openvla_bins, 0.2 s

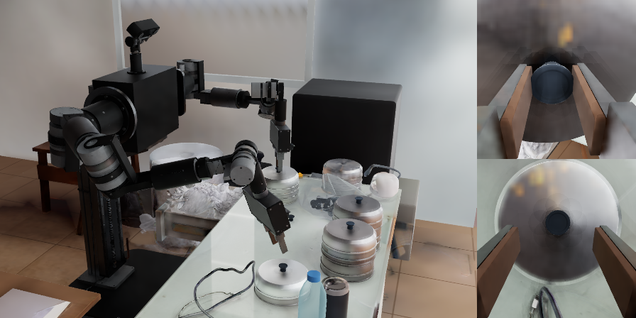R 107 225 1437, 31 83 46, 43 32 -85, 44. L 153 28 2035, 0 94 34, 16 34 -93, 23. Camera 852, 0 -94 -34

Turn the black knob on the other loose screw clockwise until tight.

128 128 128 128 128 128 152 127 129 128 128 185 150 0
